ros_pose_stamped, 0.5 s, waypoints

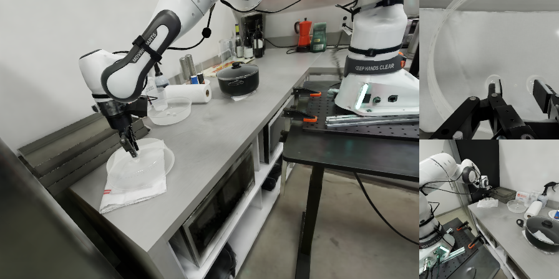R 693 342 79, 0 0 -100, -63 77 0, 43. Camera 113 729 472, 46 -71 -54, -88 -43 -18
pose: {position: {x: 0.6926, y: 0.3416, z: 0.0790}, orientation: {x: -0.337, y: 0.942, z: 0.002, w: 0.000}}
gripper: {position: 0.0433}

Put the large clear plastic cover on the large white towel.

pose: {position: {x: 0.6807, y: 0.3369, z: 0.1437}, orientation: {x: -0.337, y: 0.942, z: 0.003, w: -0.001}}
gripper: {position: 0.0440}
